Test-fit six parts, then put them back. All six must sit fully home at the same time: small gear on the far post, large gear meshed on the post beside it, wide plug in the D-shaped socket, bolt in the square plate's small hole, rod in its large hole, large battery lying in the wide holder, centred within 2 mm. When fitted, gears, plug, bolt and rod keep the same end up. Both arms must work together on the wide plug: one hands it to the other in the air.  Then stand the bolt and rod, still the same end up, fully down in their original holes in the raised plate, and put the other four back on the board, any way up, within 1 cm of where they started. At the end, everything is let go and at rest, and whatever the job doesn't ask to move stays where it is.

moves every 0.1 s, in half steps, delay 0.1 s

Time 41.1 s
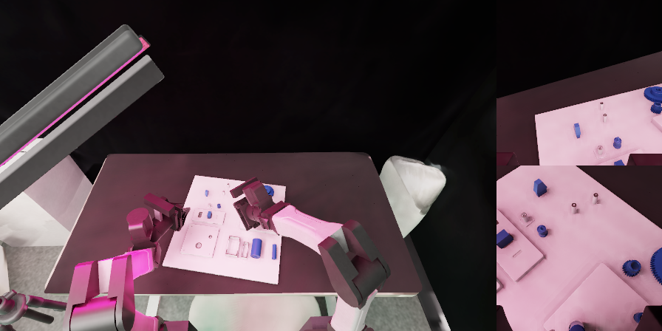C550 R497710365461574555581500558039 L440696370552521583584507446028

R493504505 L476510450480562520500
R496500504 L479510446478562518500
R498498502 L479518442476560516500
L484532434473558514500
L488536429471556511500
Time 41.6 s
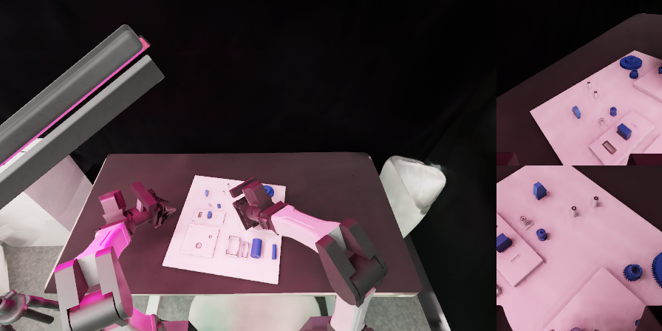C550 R496710366460573556581500558039 L430695369570536562562514423028

L500528434475544508500
L502518438480538504500
L503510440482534502500
L496506451484528501500
L496502459488522501500
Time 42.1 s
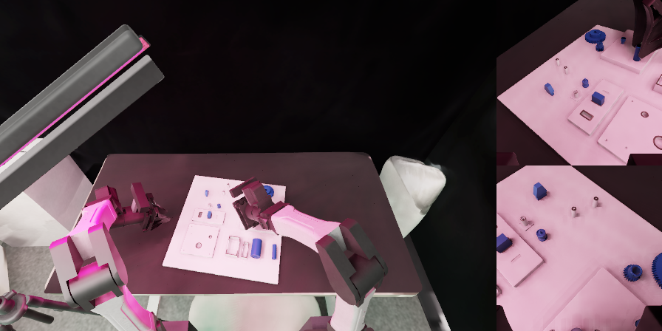C550 R496710366460573556581500558039 L427700363579545541544506410028

L499504464490516499500
L501506470490510499500
L498510476490508499500
L495510484490506499500
L493506487492504501500
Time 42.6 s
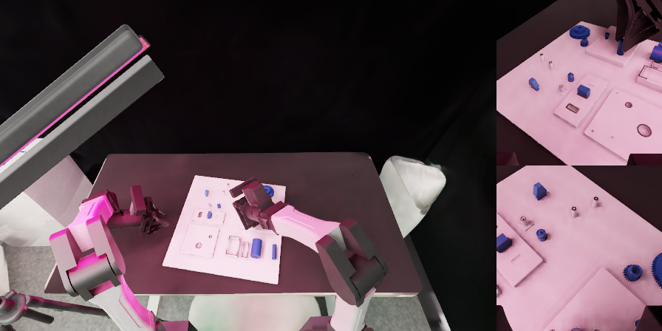C550 R496710366460573556581500558039 L427703360582545535539502408028

L493500489494504501500
L495494490
L495494491
L495494491
L495494491
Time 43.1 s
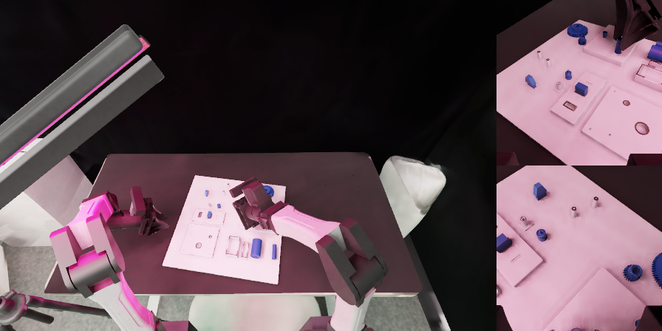C550 R496710366460573556581500558039 L427704359583545534538500407028

L495496491
L499498492
L501500494
hold
hold
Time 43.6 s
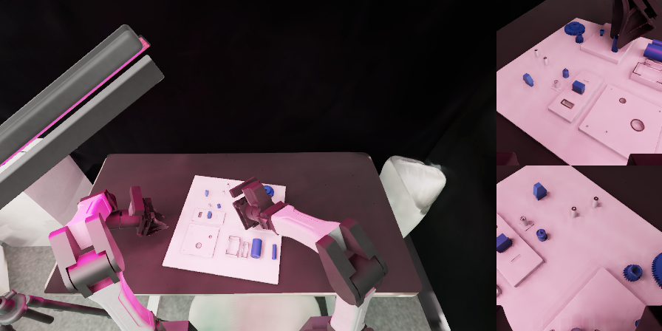C550 R496710366460573556581500558039 L427703358583546532537499407028

hold
hold
R500502500500500500461
R500502498500500500461
R500502500500500500476
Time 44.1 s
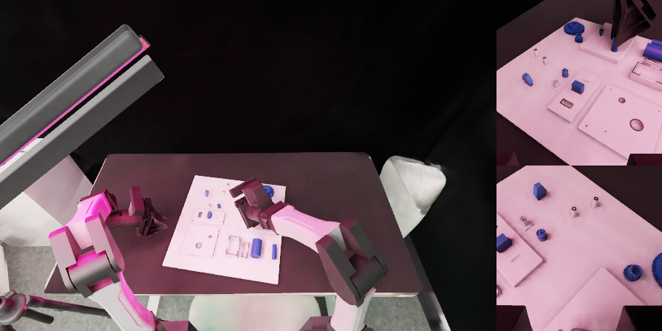C550 R496710366460573556581500558013 L427703358583546532537499407028

R500502500500500500487
R502502500500500500487
R500502500500500500487
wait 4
R500486500502500502490
R498472502506500505490
R498456504509500507490
R496440504513500509490
R495420506517500512490
R495406506521500514490
R484392501522498518490
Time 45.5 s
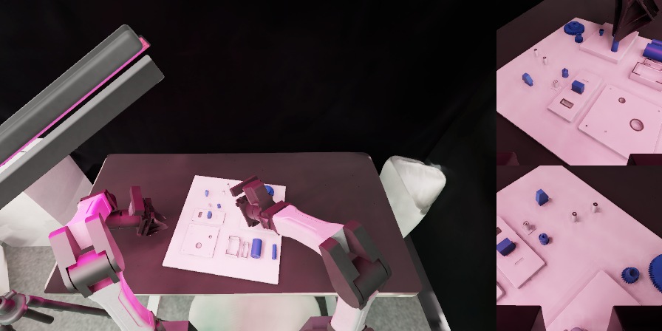C550 R496705366459570558581500558013 L427703358583546532537499407028

R472384494524496518490
R450410479519490514490
R425436467511482509490
R415454462507480507490
R415464462504482504490
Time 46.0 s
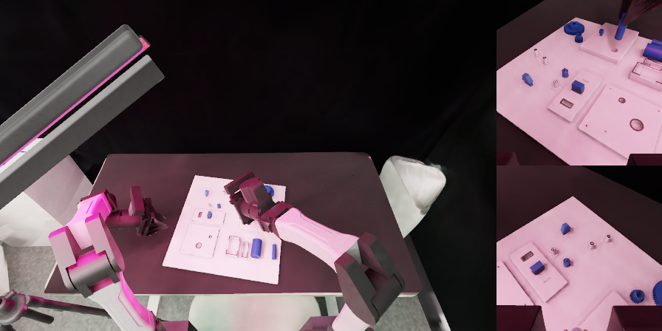C550 R486693362448561560575500566013 L427703358583546532537499407028

R419478463500482500490
R421492463496482498490
R423500459494482495490
R426500457495482493490
R424496455494482495490
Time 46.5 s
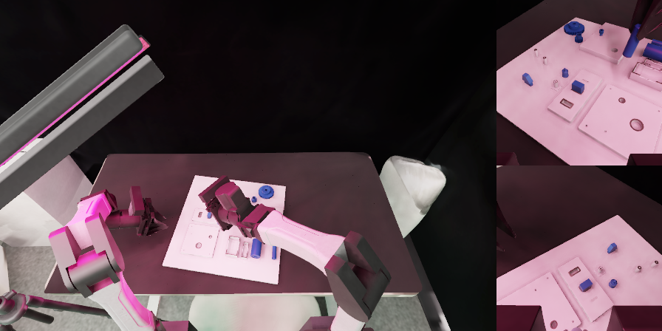C550 R468691354440561552565500576013 L427703358583546532537499407028

R447494469496488496490
R449504469496486496490
R445512467496484496490
R445516467494482495490
R455530470493486491490
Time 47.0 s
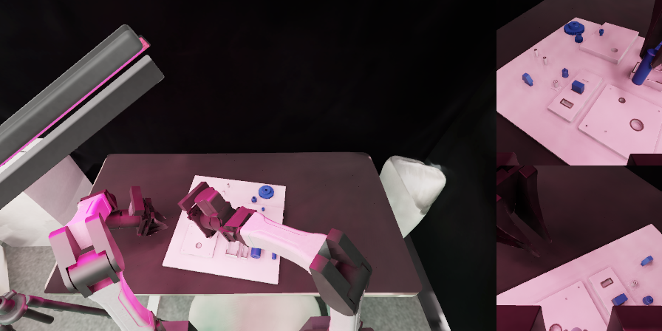C550 R458692349437562546558500581013 L427703358583546532537499407028

R472538477491492487490
R483540486491496487490
R491530489493498489490
R495524490495498491490
R495516491495500493490
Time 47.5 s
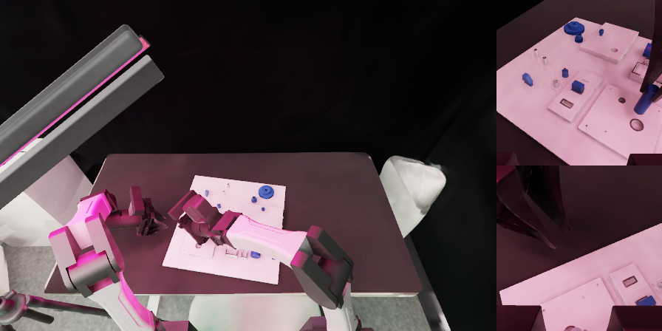C550 R453700345439569540555500584013 L427703358583546532537499407028

R494514495497500494490
R494514495496500496490
R497514494496498496490
R497514494496498496490
R497516494497498494490
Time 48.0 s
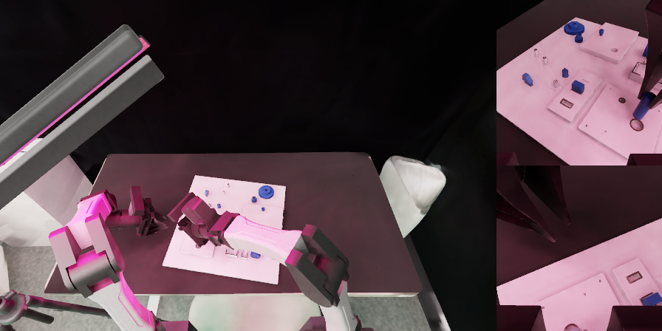C550 R453703345441571539555500584013 L427703358583546532537499407028

R497516494497500494490
R497510494
R495502493
R494496495
R494496495
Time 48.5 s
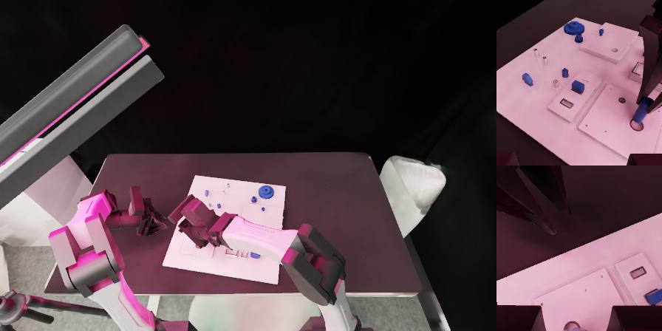C550 R453706345442573537554500584013 L427703358583546532537499407028

R494494497
R494496497
R496496498
hold
R502504498
hold
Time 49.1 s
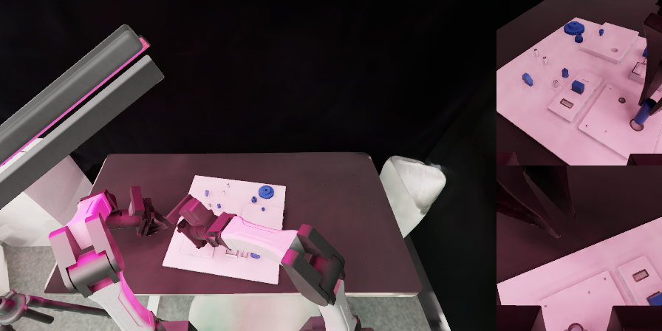C550 R452705344442573537554500584013 L427703358583546532537499407028

hold
hold
hold
hold
R498498500498502502490
